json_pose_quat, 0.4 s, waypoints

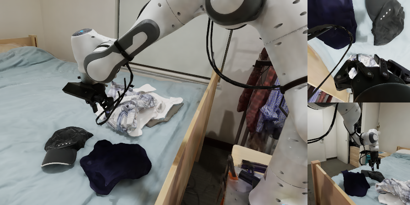R 685 -62 163, -1 -25 -97, 100 -5 0, 62. Camera 198 550 581, 35 -84 -42, -91 -42 9
{"arm": {"position": [0.685, -0.062, 0.163], "rotation": [0.087, 0.718, 0.685, -0.089], "gripper": 0.062}}

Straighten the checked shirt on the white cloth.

{"arm": {"position": [0.724, -0.105, 0.107], "rotation": [0.091, 0.718, 0.685, -0.081]}}
